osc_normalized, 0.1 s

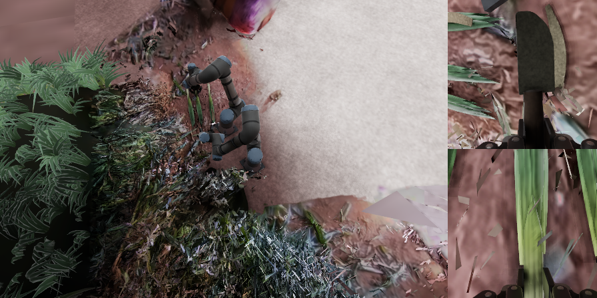R 52 -691 39, 13 33 -94, 94 -35 1, 22. L 242 -237 122, -12 -49 -86, 29 81 -51, 22. Camera 555 643 1993, -20 -33 -92, -85 52 0

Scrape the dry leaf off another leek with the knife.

[0.004, -0.013, -0.011, -0.002, 0.003, -0.002, 1.00, 0.000, 0.000, 0.000, 0.000, 0.000, 0.000, 1.00]
